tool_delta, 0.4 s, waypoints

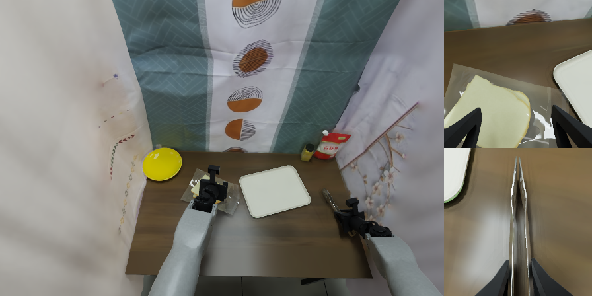R 534 973 348, -21 70 69, 96 1 28, 20. L -18 845 433, 19 64 74, 98 -5 -20, 66. Base. Camera 1003, 0 81 59, 100 -1 0

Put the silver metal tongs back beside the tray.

R501503512500501500497 L500502500500500500501 B500500500
